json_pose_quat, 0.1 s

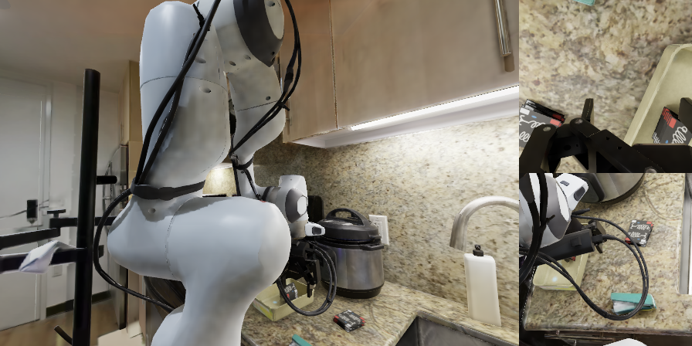R 358 172 85, 1 2 -100, -30 95 1, 78. Camera -100 -287 404, 59 80 6, 81 -59 -4
{"arm": {"position": [0.358, 0.172, 0.085], "rotation": [0.008, -0.151, 0.988, 0.007], "gripper": 0.078}}

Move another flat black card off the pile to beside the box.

{"arm": {"position": [0.393, 0.142, 0.081], "rotation": [0.001, -0.273, 0.962, -0.004]}}
